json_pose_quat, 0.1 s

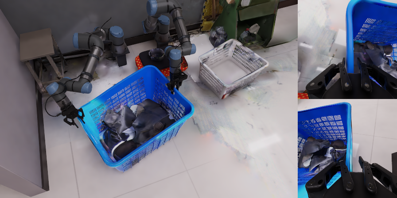R 805 -711 369, 55 26 -80, 26 -96 -13, 45. L 773 -2 357, 35 -8 -94, 25 -95 17, 44. Camera 1612 -508 1650, -54 19 -82, 35 94 -1
{"right": {"position": [0.805, -0.711, 0.369], "rotation": [0.103, -0.942, -0.105, -0.303], "gripper": 0.045}, "left": {"position": [0.773, -0.002, 0.357], "rotation": [0.063, 0.973, 0.141, 0.168], "gripper": 0.044}}

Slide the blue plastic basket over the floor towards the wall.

{"right": {"position": [0.801, -0.720, 0.365], "rotation": [0.101, -0.943, -0.103, -0.301]}, "left": {"position": [0.772, -0.009, 0.353], "rotation": [0.064, 0.974, 0.141, 0.165], "gripper": 0.045}}
